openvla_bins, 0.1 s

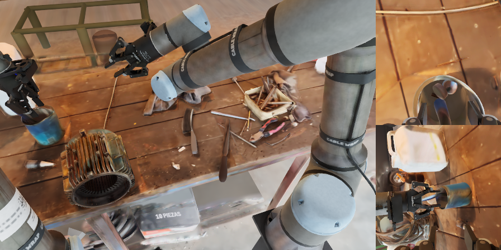R -235 -174 752, -87 37 34, 50 57 65, 38. L -519 -54 830, 21 65 73, 5 74 -67, 52. Camera 715, 0 -67 -74

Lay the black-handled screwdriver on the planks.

128 128 128 128 128 128 110 128 125 125 128 128 128 152
